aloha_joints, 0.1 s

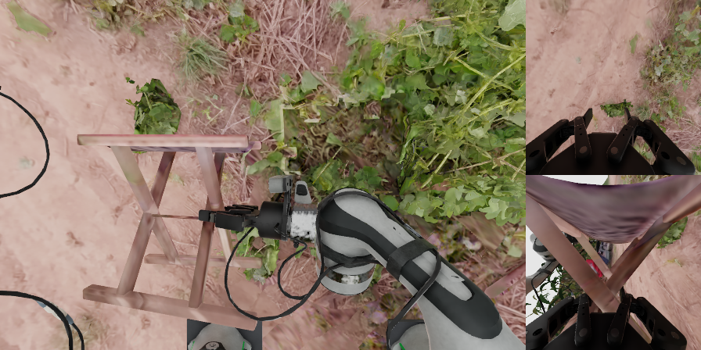R joints 16 16 28 -123 121 132 -65, 424 277 423, 9 98 -16, 7 -17 -98, 54. L joints 17 24 18 -79 -11 116 -33, 642 685 493, 24 10 -97, 92 -36 19, 70. Camera 487 145 1055, 3 3 -100, -1 -100 -3
[0.300, 0.424, 0.320, -1.383, -0.193, 2.027, -0.576, 0.78, 0.276, 0.284, 0.494, -2.149, 2.104, 2.307, -1.126, 0.60]

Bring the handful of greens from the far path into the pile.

[0.300, 0.424, 0.320, -1.383, -0.193, 2.027, -0.576, 0.79, 0.204, 0.153, 0.496, -2.206, 2.179, 2.245, -0.866, 0.15]
